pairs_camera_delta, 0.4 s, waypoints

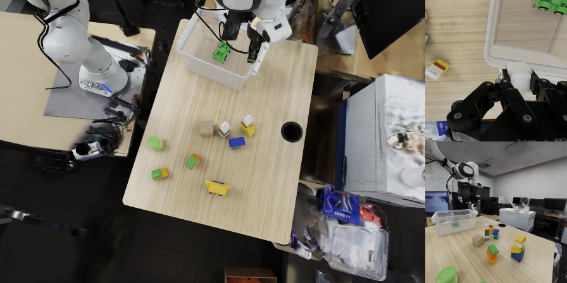R 139 -304 740, 0 19 98, 25 -95 19, 32. Camera 876, 0 -22 -98

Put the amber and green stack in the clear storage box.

position x=-8 y=-59 z=+149 rotation rx=-2.0 ry=+1.6 rz=+9.6 grip=-32
